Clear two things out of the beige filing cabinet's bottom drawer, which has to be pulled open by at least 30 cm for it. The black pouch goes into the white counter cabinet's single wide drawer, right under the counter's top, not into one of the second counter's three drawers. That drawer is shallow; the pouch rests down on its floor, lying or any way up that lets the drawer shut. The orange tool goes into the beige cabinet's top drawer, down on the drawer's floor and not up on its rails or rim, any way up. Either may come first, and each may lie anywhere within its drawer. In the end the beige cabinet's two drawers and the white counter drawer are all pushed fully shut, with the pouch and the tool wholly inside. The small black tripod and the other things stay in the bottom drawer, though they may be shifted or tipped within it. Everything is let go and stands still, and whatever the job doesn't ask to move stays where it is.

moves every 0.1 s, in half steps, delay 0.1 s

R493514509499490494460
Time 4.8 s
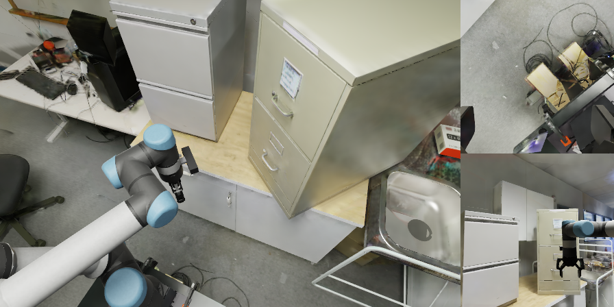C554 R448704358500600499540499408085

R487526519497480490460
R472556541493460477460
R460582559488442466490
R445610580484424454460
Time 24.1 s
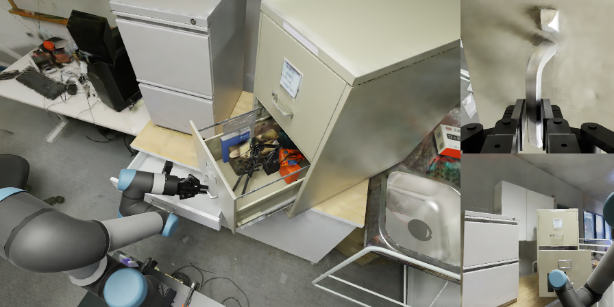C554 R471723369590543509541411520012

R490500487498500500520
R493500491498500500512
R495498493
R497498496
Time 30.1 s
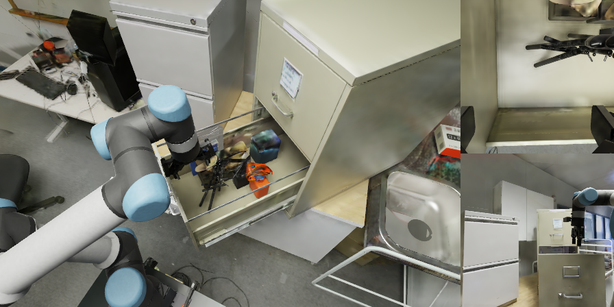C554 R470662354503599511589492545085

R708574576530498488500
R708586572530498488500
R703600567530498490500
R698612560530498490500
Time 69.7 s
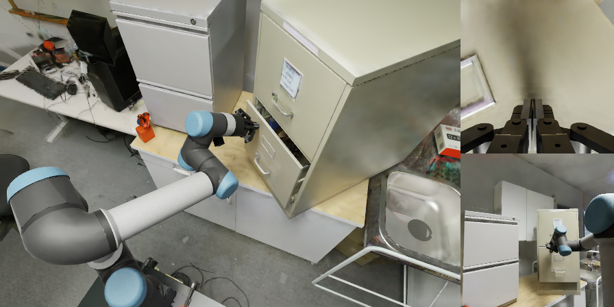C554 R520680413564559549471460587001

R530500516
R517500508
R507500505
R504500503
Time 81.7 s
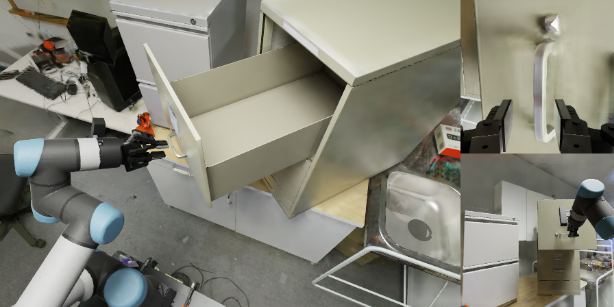C554 R448642358579546541541411520032

R401528562519504527500
R389554590522506533500
R384580616525512538500
R382596632525516540500
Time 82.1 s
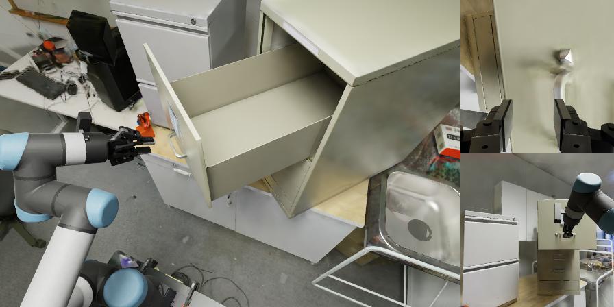C554 R437644364575551543550415513032

R382608642525520540540
R386616646525522540540
R388620649525524540540
R392624649525526540540
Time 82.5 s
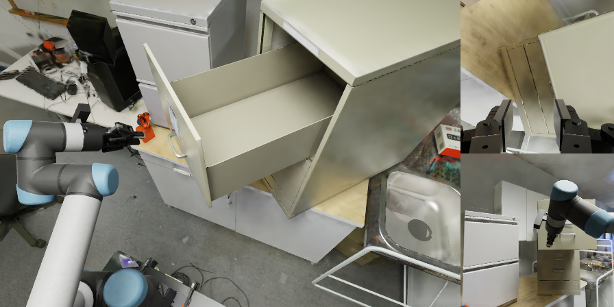C554 R423657381569558544565424500038

R393626651523528539535
R393628651523530541522
R395628652523532541509
R395628652523532539508
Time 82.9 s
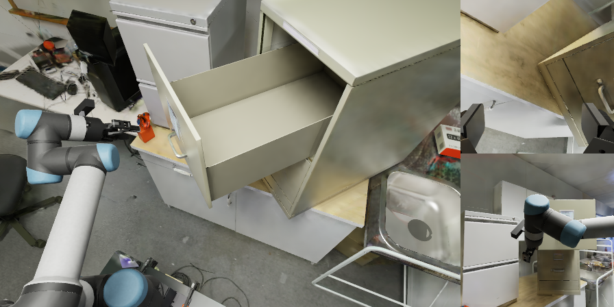C554 R410672399563565543576436485075

R395630652523534539500
R395630654521534539500
R395632654521534539500
R397632652521534539500
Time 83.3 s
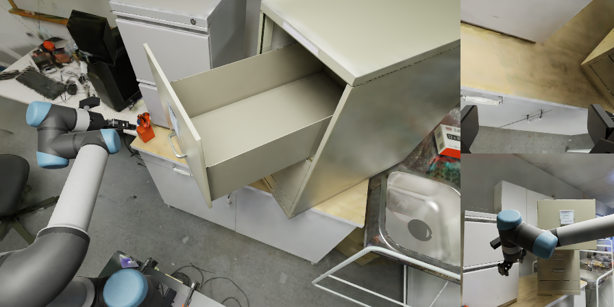C554 R398687417557571541582452468080

R397634652521534537500
R399636652523536537500
R401638652523536537500
R404640651523536537500
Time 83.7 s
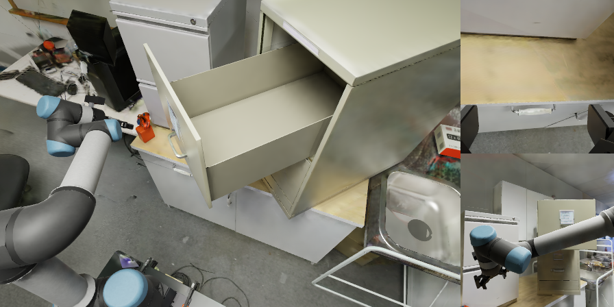C554 R387701433552576540583467455080

R409644651521536537500
R414646650522534535500
R429644642520532533500
R442642634516528528500
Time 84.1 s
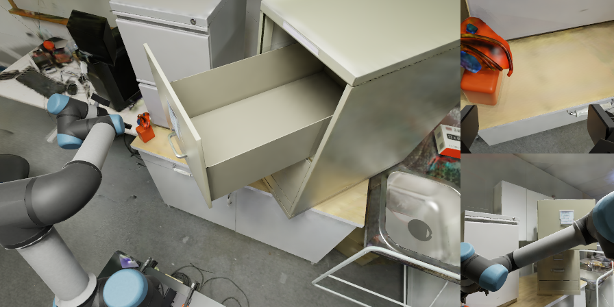C554 R375720453545580540578487438080

R464622606513520522500
R483604582508514515500
R495572554505508509500
R502546534503506504500
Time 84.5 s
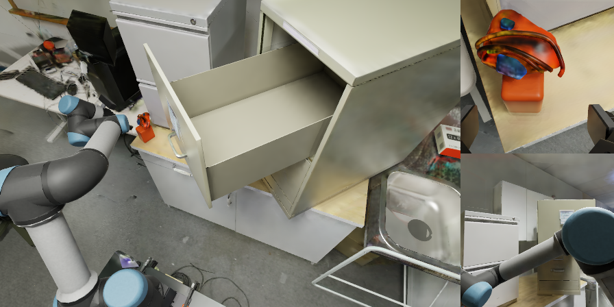C554 R369734466541582541572498431080

R504526519
R505514511
R503508506
R503506504
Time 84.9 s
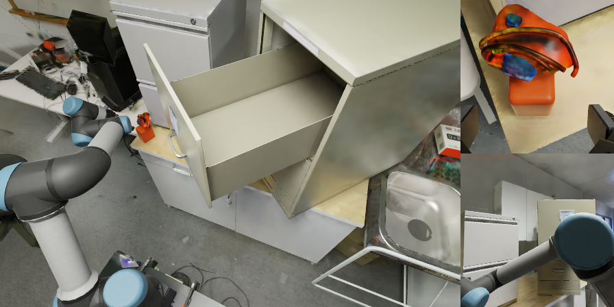C554 R369738469540582541571500430080

R503504504
R504502503
hold
hold
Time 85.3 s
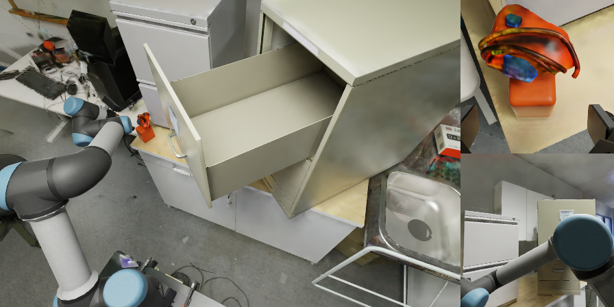C554 R369739470541582541571500429080

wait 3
R503514504495498505500
R507528509491498509500
R514554518484498516500
R519574525477498521500
R522584529479498519500
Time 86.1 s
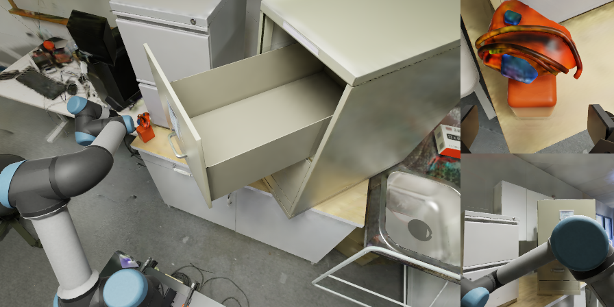C554 R370742471538584538571500430080

R522588529482498518500
R523582527486498512500
R521576525491498509500
R519566521495498505500
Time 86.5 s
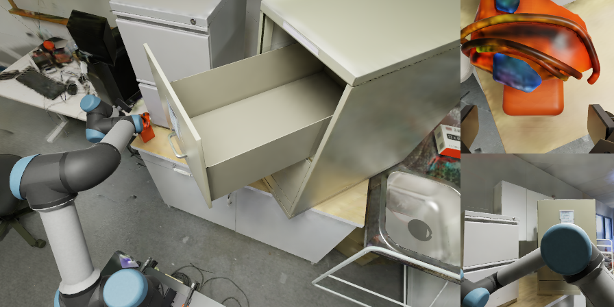C554 R373752474531590532572500430080

R516558518
R512542514500500502460
R507528509500500500460
R503516506500500500460
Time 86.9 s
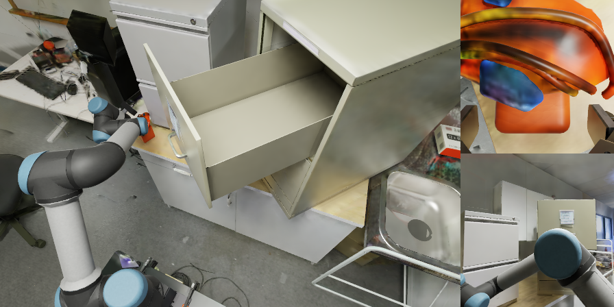C554 R375759476529591531572500431080

R501510504
R500504502500500500460
R500502502500500500460
R500504500500500500460
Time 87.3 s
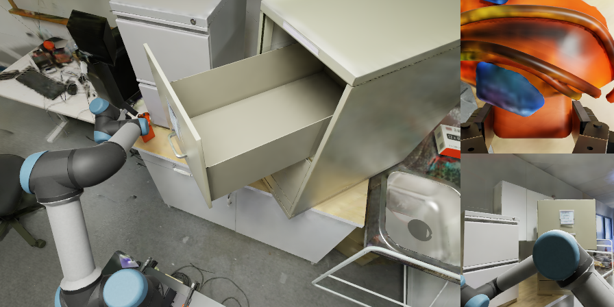C554 R375760477529591531572500431053

R500504500500500500460
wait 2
R500482498
R500460498
R505412493498498500490
R510366487498496498490
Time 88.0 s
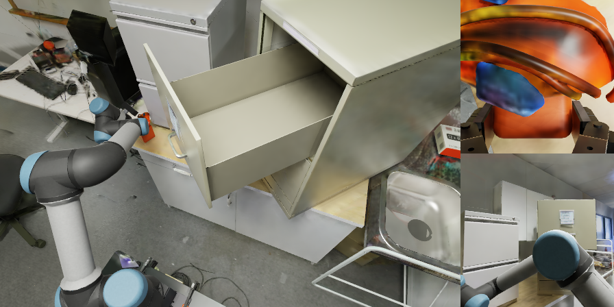C554 R376759477530591530572500431053

R523322475499494494490
R533294464499490490490
R545278451500488488490
R554270445500486486490
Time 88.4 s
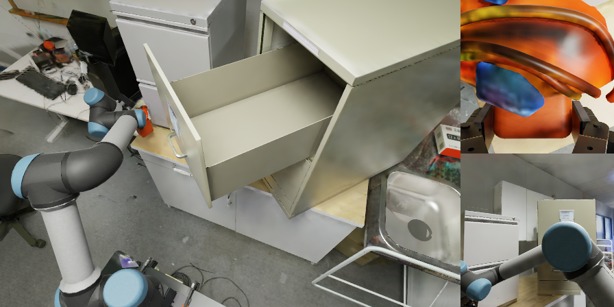C554 R378743474531591529574497432053

R560268439498484484490
R565268436498484484490
R569268434498482482490
R571270433498482482490
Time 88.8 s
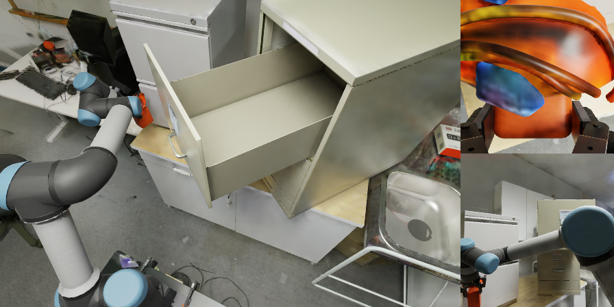C554 R385717467535589530577491437053

R574270431498482482490
R576272429498480484490
R580272428498480484490
R582274428498480484490
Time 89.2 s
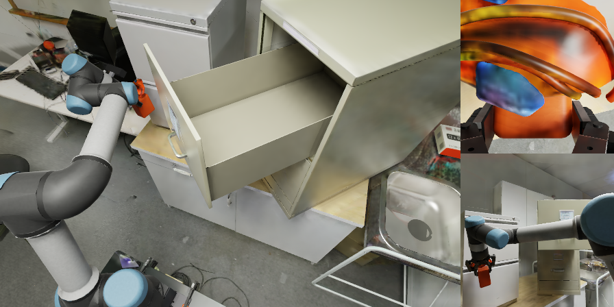C554 R393692460539587531581484444053

R586276427500480484490
R589278425500480484490
R595282426500478486490
R599284424500478486490
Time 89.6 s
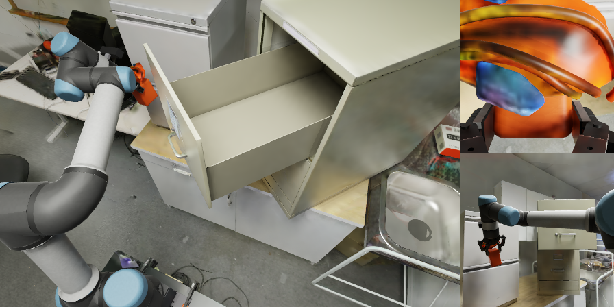C554 R404667452541585533584478451053

R605288425500476488490
R609290426499476490490
R617294427499474492490
R623300427499474492490
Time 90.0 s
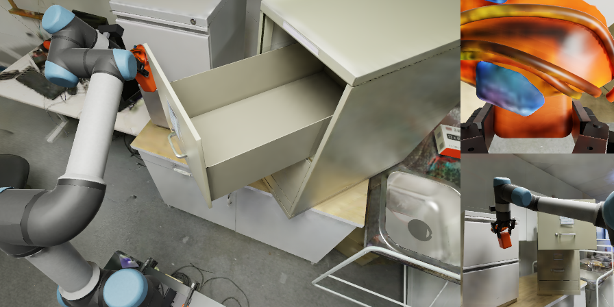C554 R416643444542583536588473460053

R631306426499472494490
R637314425499470496490
R646324420500468498490
R652332419502466498490
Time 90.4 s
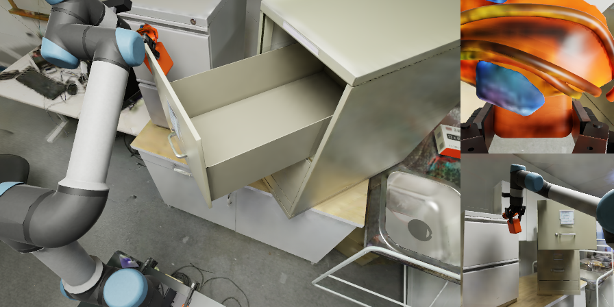C554 R432621437540583539591470471053

R659350412502462500490
R666364407502458500490
R666392391498454500490
R666414377496450499490
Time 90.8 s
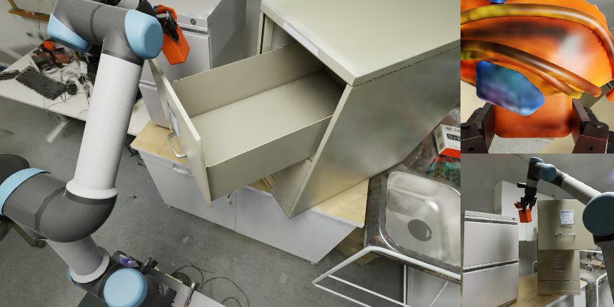C554 R452603427533583545594471485052

R658452357492444501490
R650482344490442503490
R633522334487438506490
R618550326485436510490
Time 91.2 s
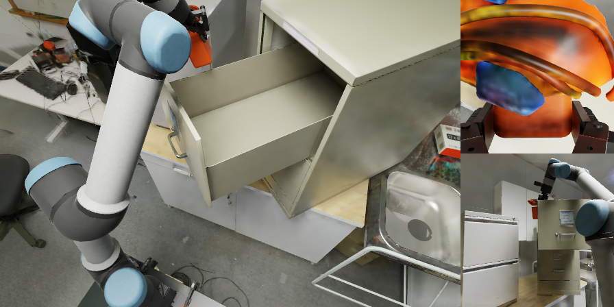C554 R472597412521586547596472508052

R594572337484438512490
R576588349484442514490
R555586376486450512490
R538580398488458513490
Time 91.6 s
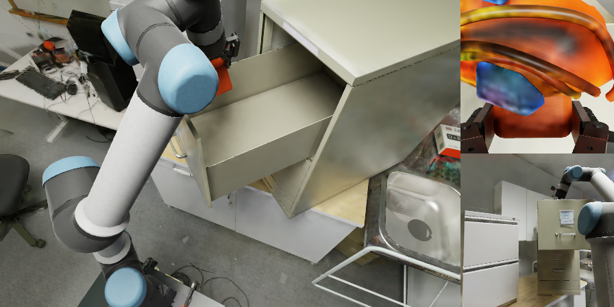C554 R486606392505590544591478534052

R525574417491464511490
R517568430491468511490
R514566439491470509490
R512566443491472509490
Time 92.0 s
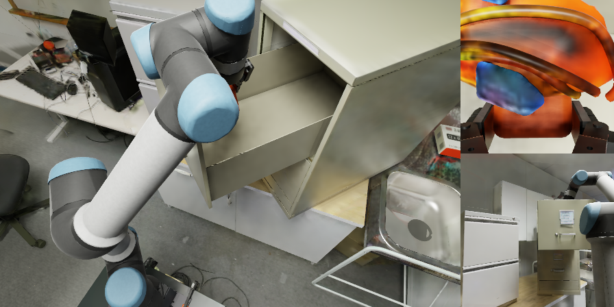C554 R491616381494592539585485550052

R511566447491474509490
R511568449491474509490
R510568451491474509490
R510570453491474509490
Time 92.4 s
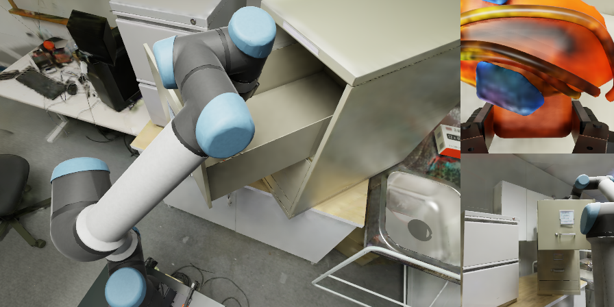C554 R494625375486593534580491560052

R510572455491474509490
R510572457491474509490
R507570465491478507490
R504566468491480505490
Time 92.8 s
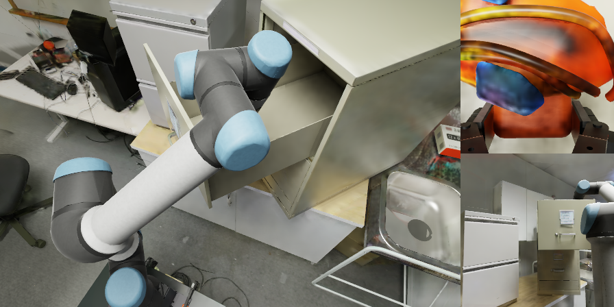C554 R496634370478594528573497568052

R499548478494486503490
R496530485496492501490
R495514491
R495504495
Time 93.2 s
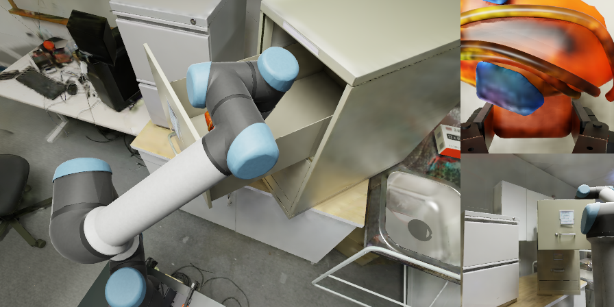C554 R497642367475594523568501573052

R494498497
R494494497
R494494499
R494494499
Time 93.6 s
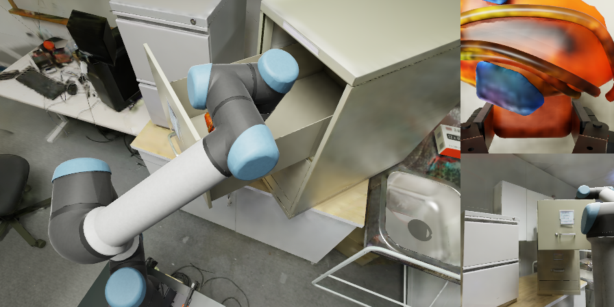C554 R497642367474594523568501573052

R496496499
hold
hold
hold
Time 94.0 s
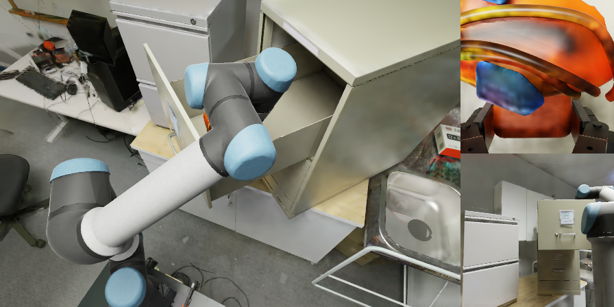C554 R496641367475594523568500573052

hold
R500508502
R500516500
R500520500
R500522500
R502518500
R502512500
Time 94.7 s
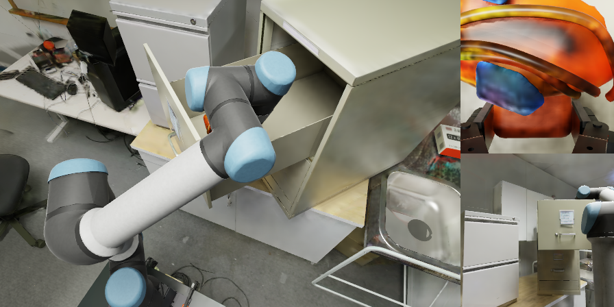C554 R496644367475594523568501573052

R502508500502500500528
R502504500502500500528
R500502500500500500528
R500502500500500500528
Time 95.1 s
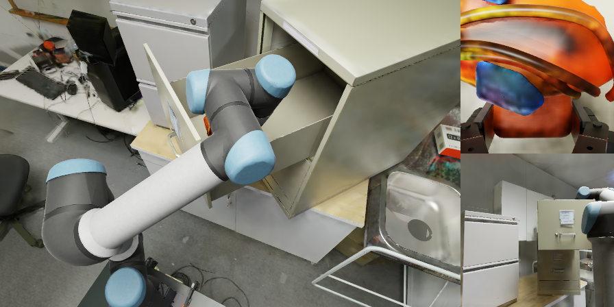C554 R496645367475594523568500573055

R500500500500500500523
R500502500500500500508
hold
hold
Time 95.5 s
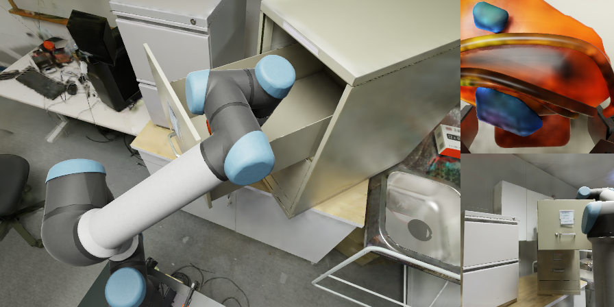C554 R496645367475594523568500573080

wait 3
R511484491
R520468483
R534430474499496492500
R543396467496494483500
R536362470495484463500
R527340475493478447500
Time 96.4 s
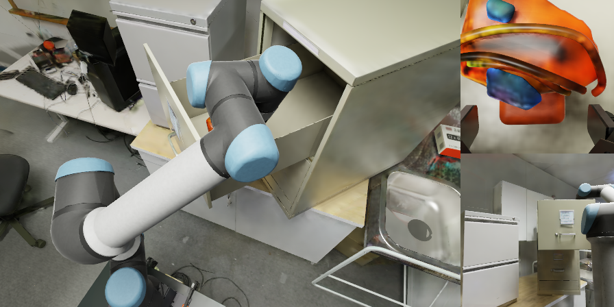C554 R499637364478595523567498574080

R501326490491464430460
R477316503489454418460
R447314517486446409460
R426312527484440405490
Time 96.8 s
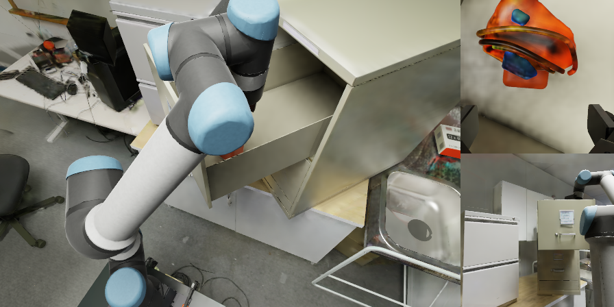C554 R500617362501598518554484582073

R399318529484436405460
R377324528482434407460
R352344523481434413460
R332362518481436417460
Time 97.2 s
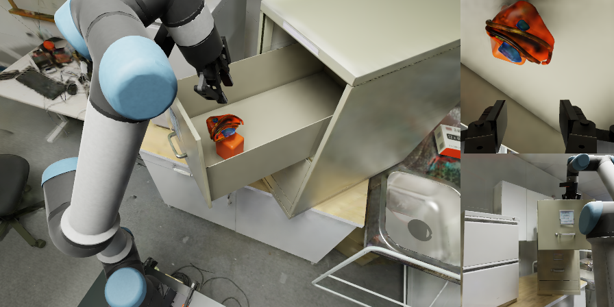C554 R490596365535592516523475594034

R319400512481438427471
R311432509483442433485
R315478508485444444500
R322514507486448450500
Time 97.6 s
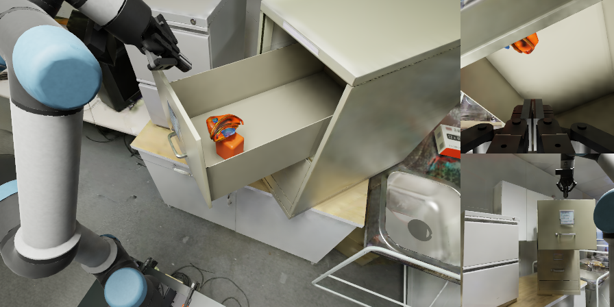C554 R469582368558579521490481598001

R341556511486450456500
R358586518487454460499
R394602524488460466499
R425610531490466470499
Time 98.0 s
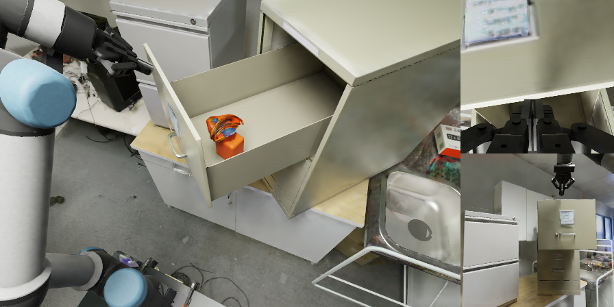C554 R449587369567568530467492594001

R467598534493476479499
R503586537494484485499
R524560535495490491499
R536538533497494494499
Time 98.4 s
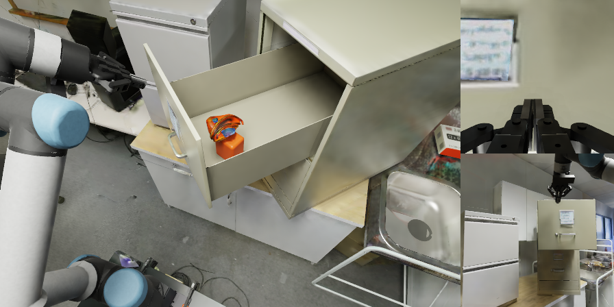C554 R443598373569563535457498590001

R537520527
R535510523
R534506519
R532504518
